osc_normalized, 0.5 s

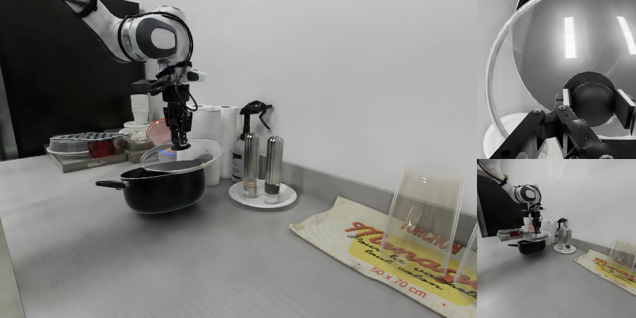R 683 66 206, 1 0 -100, 9 100 1, 47. Camera 265 -609 395, 67 68 -29, 72 -70 3

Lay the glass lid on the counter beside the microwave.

[0.000, -0.002, -0.003, 0.000, 0.000, 0.000, 0.84]
